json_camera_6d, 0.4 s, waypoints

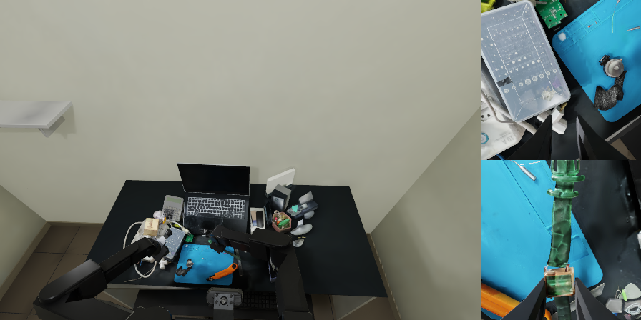R -99 472 1211, 3 70 72, 54 -61 58, 24. L -372 455 1132, 24 46 85, 77 45 -45, 21. Camera 1257, -2 -69 -72
{"right": {"position": [-0.099, 0.472, 1.211], "rotation": [-0.843, -0.368, 0.392, 0.537, -0.614, 0.579], "gripper": 0.024}, "left": {"position": [-0.372, 0.455, 1.132], "rotation": [0.591, -0.767, 0.249, 0.771, 0.446, -0.455], "gripper": 0.021}}

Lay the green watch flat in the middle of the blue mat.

{"right": {"position": [-0.144, 0.503, 1.168], "rotation": [-0.999, 0.036, -0.006, -0.030, -0.718, 0.695], "gripper": 0.013}, "left": {"position": [-0.372, 0.455, 1.132], "rotation": [0.591, -0.767, 0.250, 0.771, 0.447, -0.454], "gripper": 0.022}}
